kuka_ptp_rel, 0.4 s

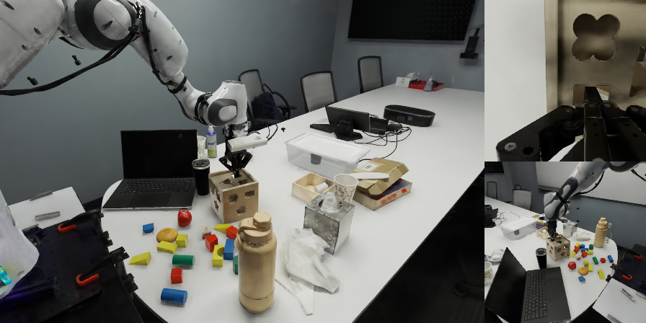R joints 8 52 -3 -90 1 142 -72, 688 66 130, 0 0 -100, -97 24 0, 0. Camera 122 -653 635, 57 69 -44, 77 -64 -1

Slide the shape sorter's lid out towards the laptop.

PTP_REL {A1 0.60, A2 -2.95, A3 0.08, A4 -6.27, A5 -0.16, A6 3.33, A7 0.63}
